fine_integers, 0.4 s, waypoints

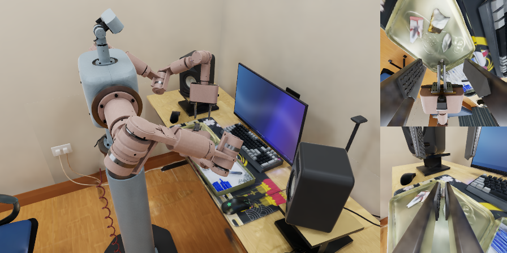R 438 119 102, 56 79 -26, 82 -58 -1, 6. L 466 152 153, -15 -22 -96, 82 -57 1, 68. Camera -72 -994 953, 31 76 -56, 93 -38 0
43766,11873,10237,-18943,-9693,-14401,578,46641,15190,15305,26538,13823,-3505,6825

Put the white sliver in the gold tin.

43765,11873,10238,-18943,-9693,-14400,340,45334,14307,9096,26624,13874,-3571,6820
